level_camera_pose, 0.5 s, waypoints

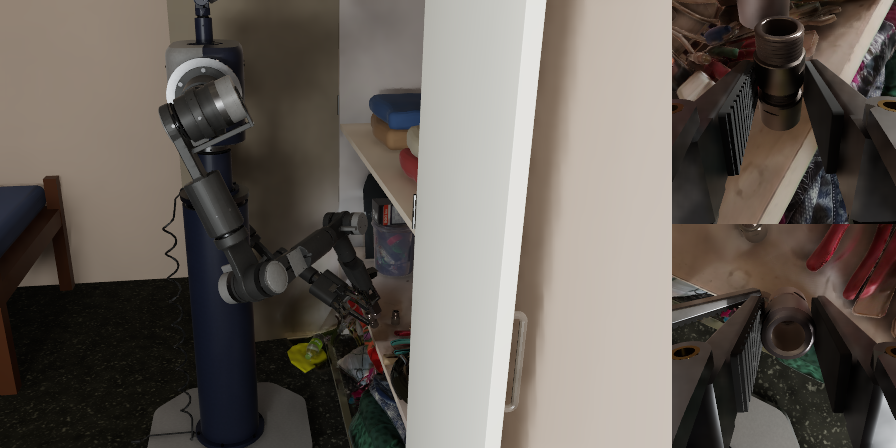R 106 868 1694, 36 88 33, 53 10 -84, 25. L 96 921 1732, 77 36 -53, -64 48 -61, 25. Camera 977, 0 34 94, 100 0 0
R527717674536588533553510416025 L524730683577536447436548439025

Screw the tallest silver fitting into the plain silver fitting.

R525718674534588533478542412007 L524730683578534447437548439007
